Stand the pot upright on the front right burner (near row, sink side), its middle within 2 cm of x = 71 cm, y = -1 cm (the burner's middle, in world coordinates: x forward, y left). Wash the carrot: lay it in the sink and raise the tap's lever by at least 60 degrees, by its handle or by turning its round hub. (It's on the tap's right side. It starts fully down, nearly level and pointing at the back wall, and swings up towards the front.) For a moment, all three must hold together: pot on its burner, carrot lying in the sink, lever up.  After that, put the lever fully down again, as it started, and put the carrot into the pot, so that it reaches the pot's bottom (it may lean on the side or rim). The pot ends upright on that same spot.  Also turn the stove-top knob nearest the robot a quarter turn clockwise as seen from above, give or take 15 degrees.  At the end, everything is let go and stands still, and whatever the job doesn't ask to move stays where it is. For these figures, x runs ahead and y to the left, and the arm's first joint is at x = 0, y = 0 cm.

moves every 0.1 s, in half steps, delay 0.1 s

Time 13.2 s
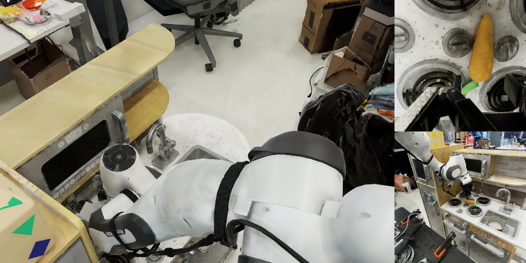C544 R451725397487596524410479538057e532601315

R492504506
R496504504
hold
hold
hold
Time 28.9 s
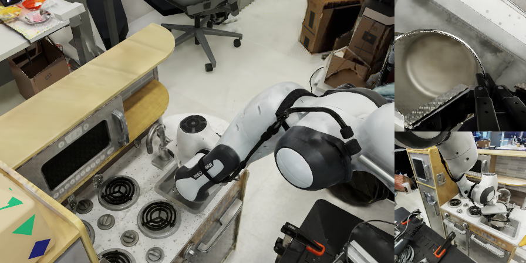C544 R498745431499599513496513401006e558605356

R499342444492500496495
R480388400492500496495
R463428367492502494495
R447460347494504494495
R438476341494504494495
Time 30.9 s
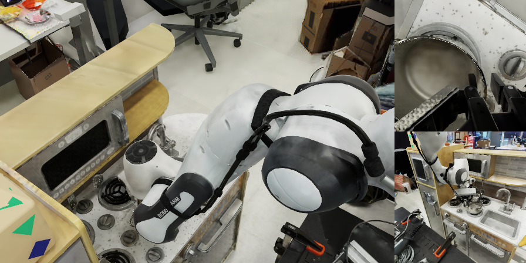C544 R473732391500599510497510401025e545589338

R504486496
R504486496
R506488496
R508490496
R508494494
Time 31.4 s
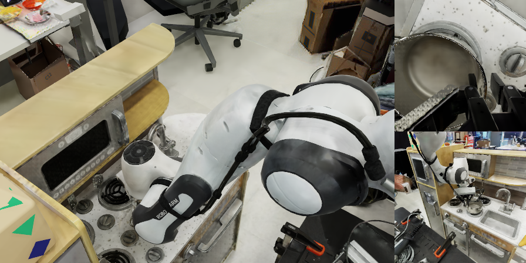C544 R472731391500599512495512401025e545589337

R508498494
R504500496
hold
hold
hold
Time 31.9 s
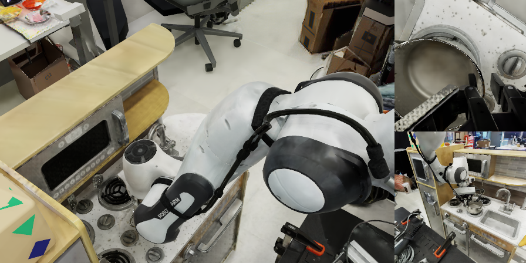C544 R473730391500599511495511401025e545587336

hold
R498480498
R498460496
R508430502
R522410508
R555422545
R586442580
R610472609496504500500
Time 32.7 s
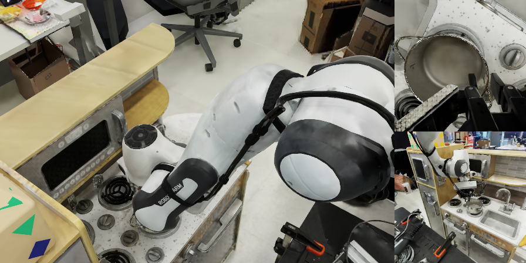C544 R475719394499599513494513401025e549580337

R621492625496510502500
R615508629498524508507
R603514626500534512507
R593520626504544518511
R587526626506552520505
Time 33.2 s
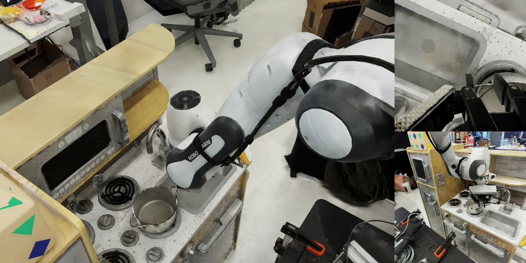C544 R497717418499599512478511403032e558577346

R585534630506556520510
R585538634506560520506
R583540640508562520510
R581542646508562522505
R579544648508562522510
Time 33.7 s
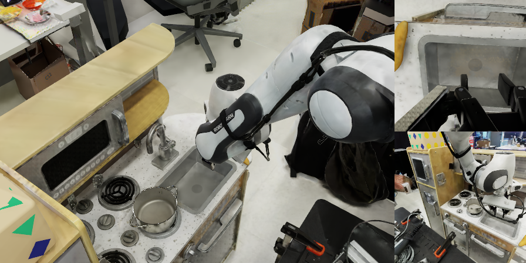C544 R517719441494599516443509418045e567580355

R579544650508564522505
R571542642508558520509
R565542634508554518500
R544538605508540514505
R526534581506530510500
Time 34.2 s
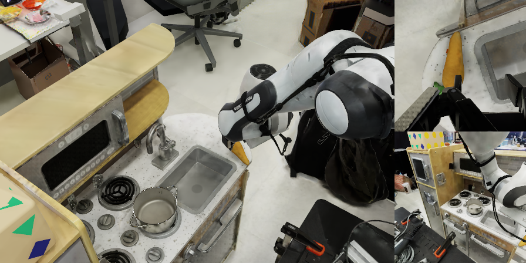C544 R535723463490597521416503446057e574589364

R505528552504516508500
R493524536504508504500
R489520524
R492518520
R494518518
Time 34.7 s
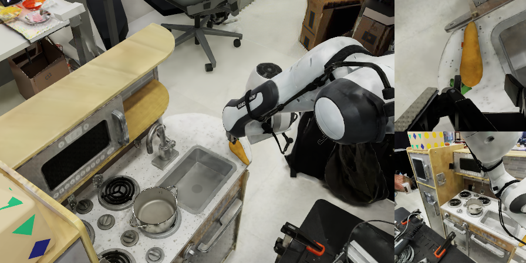C544 R538724469489596524411502454058e575595366

R494518516
R496516514
R496512512
R498506510
R500500506
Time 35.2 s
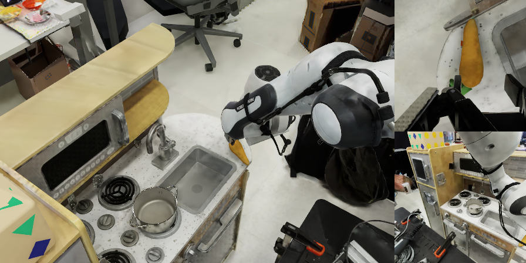C544 R537727471489596525411502455058e575598366

R502496502
R504494500
R504496498
R504496496
R502498494
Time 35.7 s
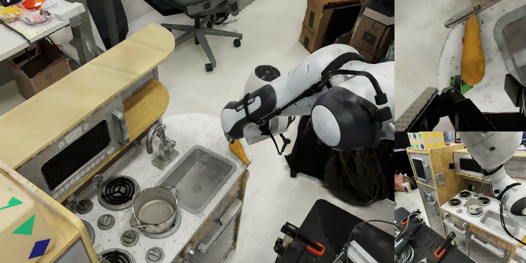C544 R537727472489596526411502455058e575599367

R500498494
R500498494
R500498494
R500498494
R502516502498496500500
R502534510500492498500
R502554516500490498500
R501570524502488498500
R497574526502488498500
R495570528502490500500
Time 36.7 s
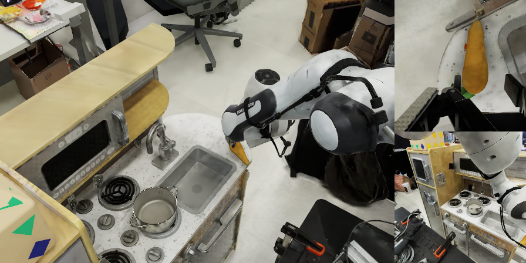C544 R538732472489597524412502453058e576603368

R491560528504494500500
R489550528504494500500
R490540522504494500500
R492532518
R496522516502496500460
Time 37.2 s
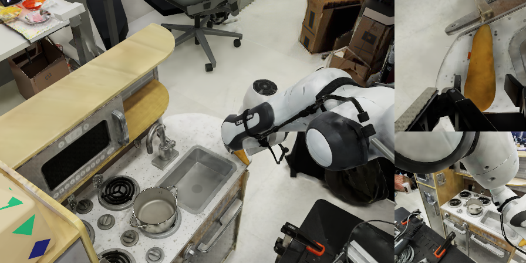C544 R538741474489596524413502451058e576613368

R496514514502496500460
R498510514502496500460
R498508512502496500460
R498508510502496500463
R498510508502496500470
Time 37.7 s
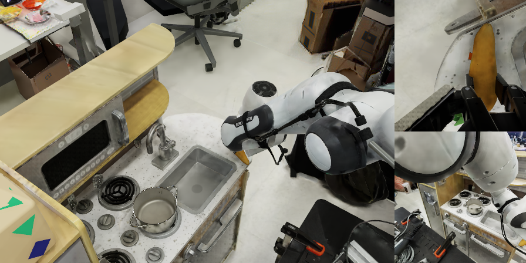C544 R537742475489596525413503451031e577616368

R498510506500496500470
R498508504500498500470
R498506504
hold
hold
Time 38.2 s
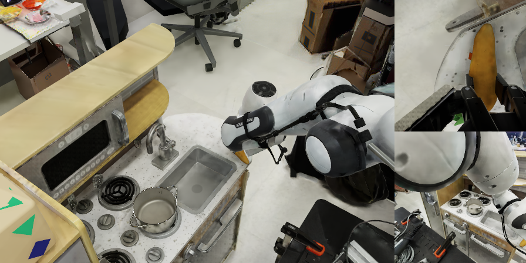C544 R537743476489596525413503450031e577618369

hold
R500502496
R500502496
R500502496
R500502496
R500502496
R500502496
R500502496
R502502496
R502502496
R502502496
R502502496
R502502496
R502502496
R502486490
R502468484
R493450468498512504490
R479432454496522506490
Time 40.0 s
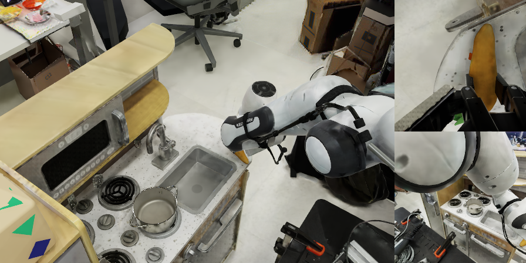C544 R537743475489596524413502450031e577617368

R453432439496542512490
R430436428494558516490
R416448422494570518490
R416458422494578518490
R418464424496582516490
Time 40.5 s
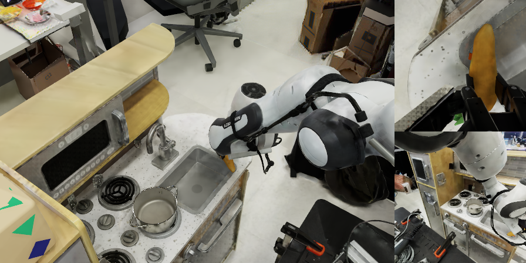C544 R525739463487597520404492474031e570608365

R422464430496582518490
R423468438498580518490
R427468446498578518490
R439484467500568514490
R446498487500556512490
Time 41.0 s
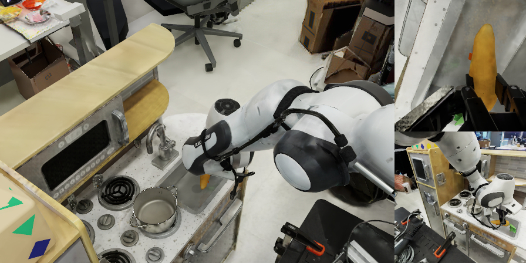C544 R507741446486597518404483520031e557606355

R462526513504540510490
R471552533506528506490
R479568550506518506490
R479574556506512504490
R475562551506508506490
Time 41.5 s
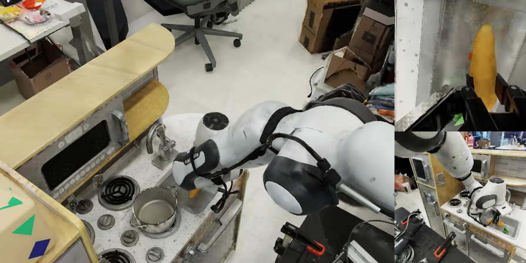C544 R502750443488597519409481538031e553614352

R473548547508508506490
R475526541508506506490
R477512537506506506490
R479498532506504504522
R483496528506504504522
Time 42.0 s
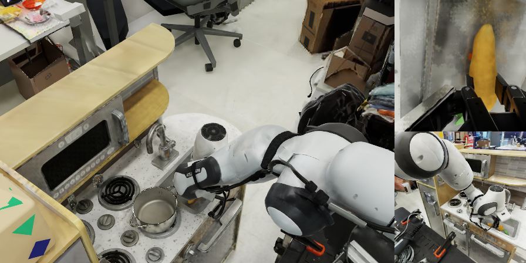C544 R501759446488597520410480539031e555628352

R485496524506504504522
R488494522504506504515
R492490522504506504507
R496490522504506502500
R496488520
